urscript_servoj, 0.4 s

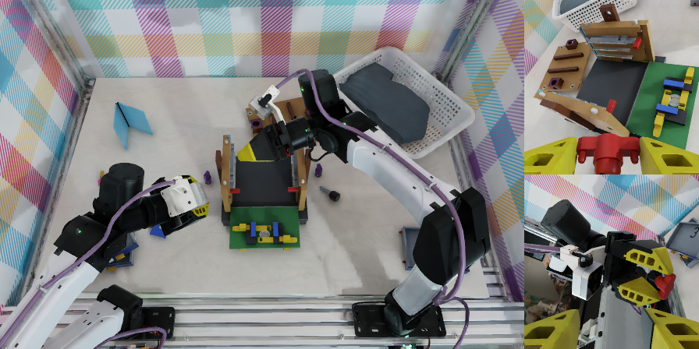R joints 31 94 82 -21 -78 27, 247 34 336, -34 93 -12, 51 8 -85, 39. L joints -26 44 44 -34 23 39, 208 129 242, 51 -70 -51, -86 -37 -34, 39. Camera -159 -6 967, 50 1 -87, -1 -100 -1
servoj([0.5436, 1.6475, 1.4323, -0.3596, -1.3544, 0.4784]) # right
rq_move(148) # right
servoj([-0.4598, 0.7654, 0.7640, -0.5853, 0.4101, 0.6832]) # left
rq_move(147) # left

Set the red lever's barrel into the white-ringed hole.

servoj([0.5446, 1.6648, 1.4214, -0.3074, -1.3703, 0.5143]) # right
rq_move(149) # right
servoj([-0.4671, 0.8034, 0.7271, -0.0357, 0.6006, 0.6142]) # left
rq_move(255) # left
